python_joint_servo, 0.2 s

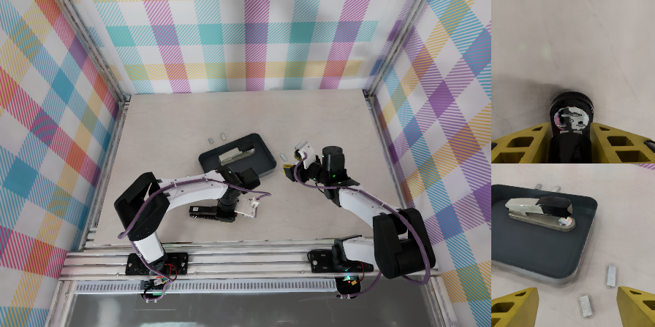R joints 12 72 27 14 -29 -14, 321 -158 115, 64 62 -47, 69 -73 -3, 54. L joints -56 100 64 -58 -2 41, 163 72 37, -1 7 -100, -99 13 2, 27. Camera -164 2 951, 50 0 -87, -1 -100 -1
right.servo_j([0.208, 1.257, 0.468, 0.239, -0.500, -0.242])
right.gripper.move(0.054)
left.servo_j([-0.982, 1.740, 1.114, -1.004, -0.037, 0.715])
left.gripper.move(0.027)

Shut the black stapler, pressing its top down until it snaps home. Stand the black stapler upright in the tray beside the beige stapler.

right.servo_j([0.207, 1.253, 0.471, 0.269, -0.503, -0.240])
right.gripper.move(0.055)
left.servo_j([-0.993, 1.764, 1.112, -0.934, -0.007, 0.705])
left.gripper.move(0.021)
